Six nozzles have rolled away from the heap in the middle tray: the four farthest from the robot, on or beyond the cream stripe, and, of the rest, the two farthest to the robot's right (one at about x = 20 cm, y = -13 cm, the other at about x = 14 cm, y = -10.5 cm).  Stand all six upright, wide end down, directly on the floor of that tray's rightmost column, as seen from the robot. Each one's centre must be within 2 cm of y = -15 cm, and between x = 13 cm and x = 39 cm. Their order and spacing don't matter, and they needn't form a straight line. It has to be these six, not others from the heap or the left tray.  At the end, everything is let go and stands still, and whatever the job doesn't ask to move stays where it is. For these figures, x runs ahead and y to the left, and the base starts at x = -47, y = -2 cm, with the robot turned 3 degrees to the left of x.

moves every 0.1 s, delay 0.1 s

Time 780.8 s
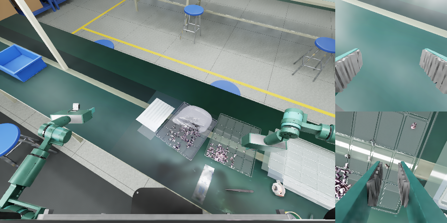C556 R608696329504598520598500480021e668598292 L387685381501565576600498500080e383638253 E500556

hold
R499501501500495500500
R498503502500490500500
R496507503500476500500
R493509503500463500500
R492510502500460500500
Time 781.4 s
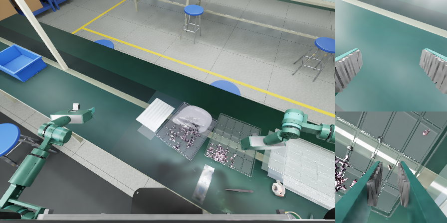C556 R606698330498598521600500509021e668597293 L387685381501565576600498500080e383638253 E500556

R492510501500460500500
R495507501500474501500
R498505501500488501500
R500507500500495500500
R500509500
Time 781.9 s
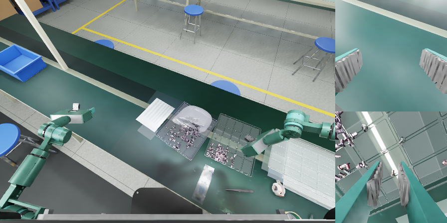C556 R604702331488598518583500556021e669593295 L387685381501565576600498500080e383638253 E500556

R499506499
R499501499
hold
hold
R501507501
R501513501
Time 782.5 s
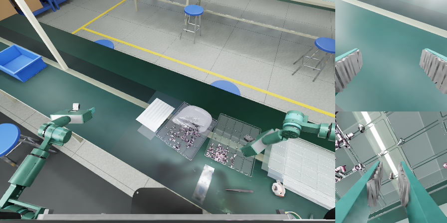C556 R604704332488598518583500556021e669594295 L387685381501565576600498500080e383638253 E500556

R500511500
R499507500
R500504500
hold
hold
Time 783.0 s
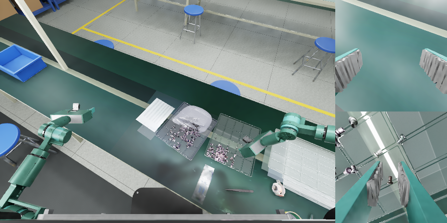C556 R604708332488598518583500556021e667596294 L387685381501565576600498500080e383638253 E500556

hold
R500500500500499500487
R500500500500500500487
R499501500500500500494
R500501499
hold
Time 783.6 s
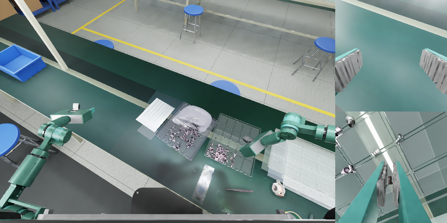C556 R605708332488598518583500556009e668596294 L387685381501565576600498500080e383638253 E500556

hold
R500491500
R500483500
R505483505508510505500
R509485509516520510500
R517487511525528510500
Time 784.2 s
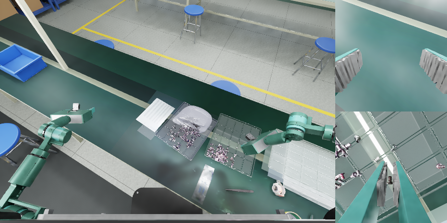C556 R605702334485595528589501546009e671595290 L387685381501565576600498500080e383638253 E500556

R521488512531535510500
R522489510537539507500e485562410
R523490508539541503500e452580393
R522492506541543498500e411586392
R518494504541543494500e378576417
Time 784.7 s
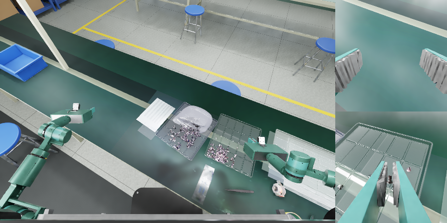C556 R614696341508562578599504487009e664615258 L388685381502565576600498500080e383638253 E500556

R514499501537534490500e377555454
R505501500532523488500e390536494
R496508501519510491500e430518515
R494514502506501496500
R499508502
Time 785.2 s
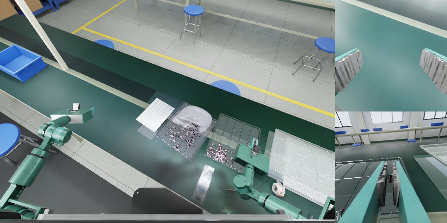C556 R621700342548517586586507450009e620637243 L388685381501565576600498500080e383638253 E500556

R499501501
hold
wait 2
R500503500502500499500
R500506500504500498500
R500505500503500498500
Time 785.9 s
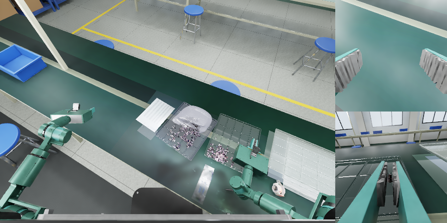C556 R621702342549513586586507450009e616637247 L388685381501565576600498500080e383638253 E500556

R499503500
R499501500501500500518
R500500500501500500518
R500500500500500500511
hold
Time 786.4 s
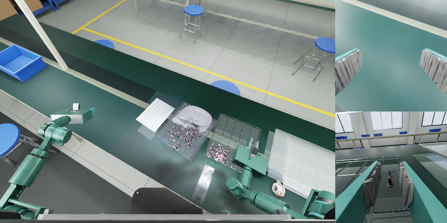C556 R621703342549510586586507450026e613638249 L388685381501565576600498500080e383638253 E500556

hold
hold
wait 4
R500492500
R501484500
R500482501494499503500
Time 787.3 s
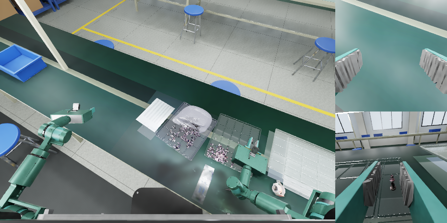C556 R621700343549511586586508450026e615637248 L388685381501565576600498500080e383638253 E500556

R497483502488499506500
R490491501478499512500
R484499502470498516500
R479500503470498518488
R476499503469499518488e523497541
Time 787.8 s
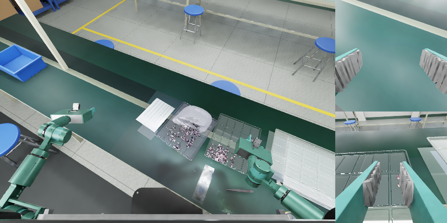C556 R616696343542551575586503450023e628635241 L388685381502565576600498500080e383638253 E500556

R475503500469510520494e497503556
R476501502470521520500
R476503498478536520500
R477504495485548517500
R475504492493550510500
